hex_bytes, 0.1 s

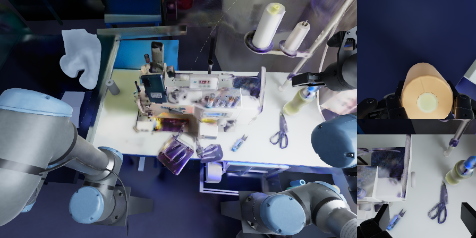R 378 481 338, 4 89 45, 100 -2 -6, 88. L -650 869 215, -9 99 14, 85 0 52, 53. Camera 929, -5 90 43, 100 6 0

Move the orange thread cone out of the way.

8008008008008008000007FF7FF80C800800800976
